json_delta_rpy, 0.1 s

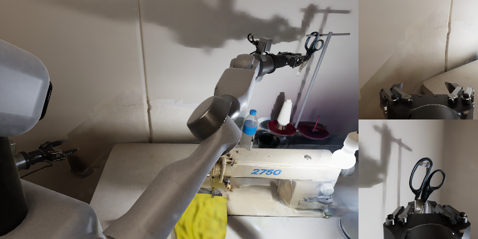R 870 -546 482, 68 -73 0, -73 -68 8, 26. L 417 316 133, 92 -28 -28, -28 -96 3, 88. Camera -107 -373 779, 77 28 -57, 34 -94 0

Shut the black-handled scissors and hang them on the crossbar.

{"right": {"position": {"x": -0.4, "y": -0.2, "z": -0.5}, "rotation": {"roll": 0.1, "pitch": 0.2, "yaw": 0.0}, "grip": 0.25}}
